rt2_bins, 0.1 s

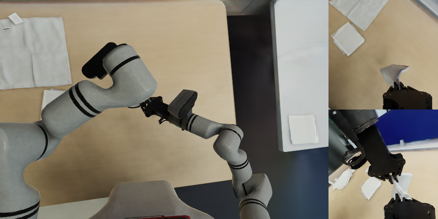R 343 5 205, 35 73 -58, 64 -64 -42, 9. L 371 31 244, 0 0 -100, 71 -70 0, 9. Camera 305 8 855, 2 -13 -99, 0 -99 13

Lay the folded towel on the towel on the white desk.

0 128 128 128 128 128 128 255 128 128 128 128 128 128 255
